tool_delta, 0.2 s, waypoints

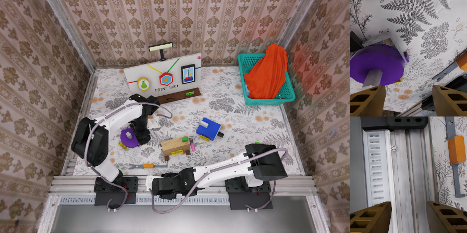R -75 873 149, -45 88 14, 8 -11 99, 37. L -193 853 371, -21 97 -15, 51 -2 -86, 50. Camera 949, -2 87 49, 100 3 0

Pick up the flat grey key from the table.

R500500500500499500501 L497545502505517524501
